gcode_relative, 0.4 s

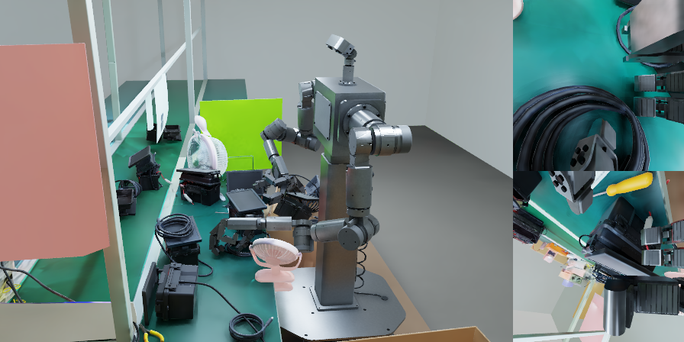R 301 -141 120, 91 23 -35, 23 -97 -4, 80, tips -59 -48 147, -82 -139 145, -60 -160 144, -6 -90 64. L 451 164 14, 10 8 -99, 97 23 11, 39, tips -56 85 126, -62 129 122, -40 157 128, -11 105 33. Camera 529 1772 906, -10 -93 -34, -99 11 0

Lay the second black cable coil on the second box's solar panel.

T1 G91 G1 X0.0 Y0.0 Z0.0 A0.0 B0.0 C0.0 S81.1
T2 G91 G1 X-0.5 Y-1.0 Z-5.9 A-0.1 B-0.1 C-0.4 S21.7
T2 M100 (thumb) -0.3 8.2 -8.5
T2 M100 (index) 2.7 -7.2 -3.9
T2 M100 (middle) 5.7 -14.1 -4.4
